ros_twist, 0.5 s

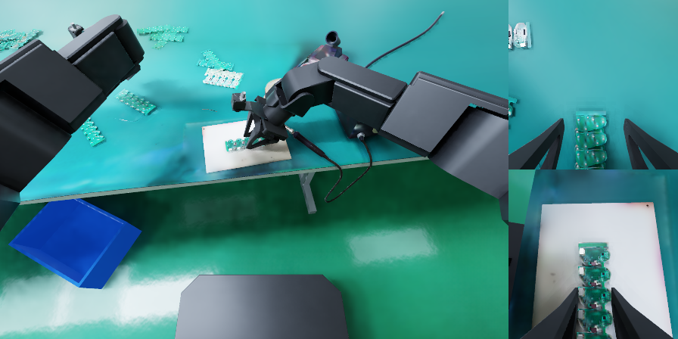R 557 37 16, -11 59 -80, 98 18 -1, 33. L 727 398 46, 28 42 -86, 84 -55 1, 61. Base. Camera 219 26 460, 50 0 -87, 0 -100 0

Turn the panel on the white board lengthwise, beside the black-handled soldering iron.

right_twist: {linear: {x: 0.013, y: -0.017, z: 0.016}, angular: {x: -0.03, y: -0.01, z: -0.57}}
right_gripper: {position: 0.027}
left_twist: {linear: {x: 0.000, y: 0.000, z: 0.000}, angular: {x: 0.00, y: 0.00, z: 0.00}}
left_gripper: {position: 0.062}
cmd_vel: {linear: {x: 0.000, y: 0.000}, angular: {z: 0.000}}
